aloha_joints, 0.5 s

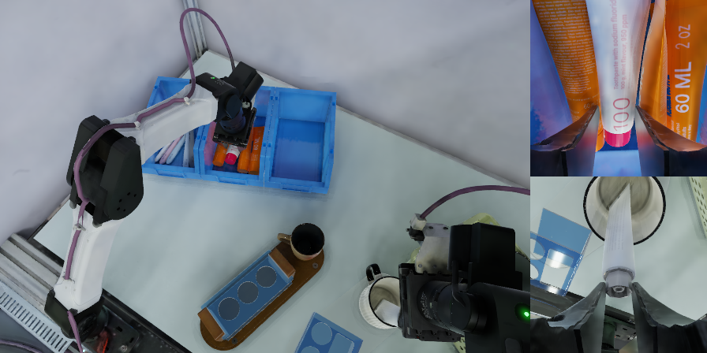R joints 19 97 91 -73 -4 -10, 297 -198 184, 17 13 -98, 48 -87 -3, 23. L joints -4 136 114 -51 -11 -19, 499 287 38, 31 16 -94, 29 -95 -6, 31. Camera 149 -28 770, 38 24 -89, 52 -86 -2
[-0.078, 2.373, 1.983, -0.890, -0.193, -0.337, 0.37, 0.336, 1.688, 1.594, -1.275, -0.073, -0.166, 0.27]

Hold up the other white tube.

[-0.073, 2.393, 1.972, -0.864, -0.174, -0.333, 0.36, 0.341, 1.690, 1.589, -1.254, -0.049, -0.157, 0.00]
